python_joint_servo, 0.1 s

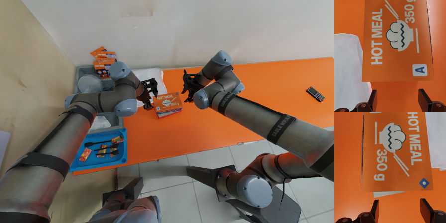R joints -68 -103 -111 -50 109 -70, 527 -139 141, -2 34 -94, 100 5 0, 61. L joints -91 -101 -111 -56 70 86, 515 74 139, 2 -34 -94, -100 -5 0, 62. Camera 190 88 777, 37 -15 -92, -18 -98 9
right.servo_j([-1.181, -1.795, -1.932, -0.867, 1.894, -1.219])
right.gripper.move(0.061)
left.servo_j([-1.584, -1.763, -1.944, -0.983, 1.227, 1.495])
left.gripper.move(0.062)

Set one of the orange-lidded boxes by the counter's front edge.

right.servo_j([-1.176, -1.823, -1.961, -0.809, 1.894, -1.213])
right.gripper.move(0.040)
left.servo_j([-1.588, -1.787, -1.968, -0.934, 1.227, 1.493])
left.gripper.move(0.040)
